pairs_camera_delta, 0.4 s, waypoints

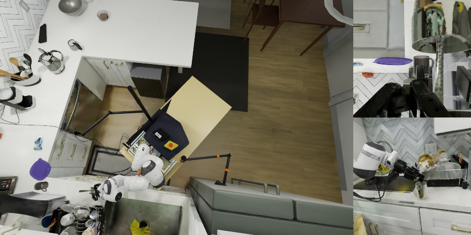R -733 633 1534, -85 6 52, -10 96 -27, 40. Camera 1781, 0 -28 -96

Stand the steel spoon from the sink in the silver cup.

position x=+39 y=-2 z=-31 rotation rx=-0.2 ry=-0.3 rz=-0.2 grip=+1
